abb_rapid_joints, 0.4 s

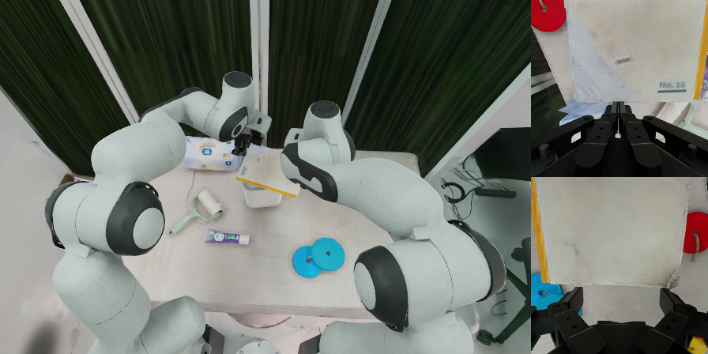R joints -15 7 31 -126 -5 131 -101, 524 -109 207, 0 -1 -100, 96 -27 0, 85. L joints 34 23 -51 -111 21 123 33, 591 115 217, 0 1 -100, -97 26 0, 1. Camera -22 4 1163, 48 3 -88, 8 -100 1
T_ROB_R: MoveAbsJ [-14.9,6.6,30.7,-125.8,-5.1,131.2,-100.7], vmax, fine, tool0;
T_ROB_R: g_MoveTo 84.9;
T_ROB_L: MoveAbsJ [34.1,22.6,-51.3,-110.5,21.5,123.0,32.7], vmax, fine, tool0;
T_ROB_L: g_MoveTo 1.1;

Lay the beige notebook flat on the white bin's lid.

T_ROB_R: MoveAbsJ [-12.1,12.1,31.4,-121.2,-8.4,131.3,-96.9], vmax, fine, tool0;
T_ROB_L: MoveAbsJ [34.8,22.4,-48.7,-111.7,20.3,125.2,35.2], vmax, fine, tool0;
T_ROB_L: g_MoveTo 0.0;
